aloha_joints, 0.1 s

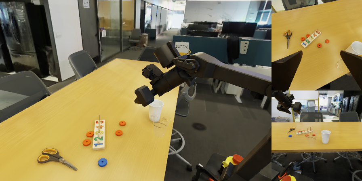R joints 2 77 83 -50 0 0, 371 14 274, 72 3 -69, 4 -100 0, 86. Camera 35 457 559, 59 -69 -42, -75 -66 3
[0.035, 1.343, 1.451, -0.869, -0.002, -0.006, 1.00]

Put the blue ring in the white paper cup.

[0.091, 1.522, 1.598, -0.966, 0.002, -0.004, 1.00]
